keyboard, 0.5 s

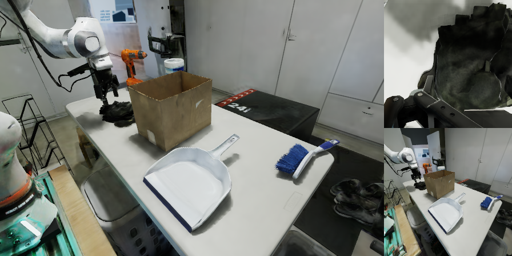R -391 368 828, 1 100 3, 19 -3 98, 89. Camera 460, -2 54 84, 100 3 0

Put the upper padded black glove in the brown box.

> f40 e1
